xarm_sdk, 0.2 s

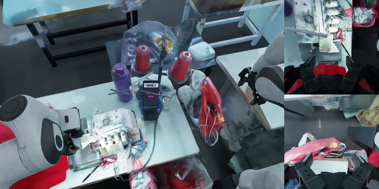R 334 -347 320, 0 -2 -100, -100 -4 0, 85. L 334 357 317, 5 -14 -99, -100 1 -5, 65. Camera 53 176 1048, 47 -13 -87, -27 -96 0
right.set_servo_cartesian([333.7, -347.2, 320.3, 179.7, -1.4, -87.7])
right.set_gripper_position(850)
left.set_servo_cartesian([333.6, 357.1, 316.7, -177.1, -7.9, -90.9])
left.set_gripper_position(646)

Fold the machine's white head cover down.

left.set_servo_cartesian([329.1, 365.4, 307.6, -173.8, -16.4, -91.1])
left.set_gripper_position(239)
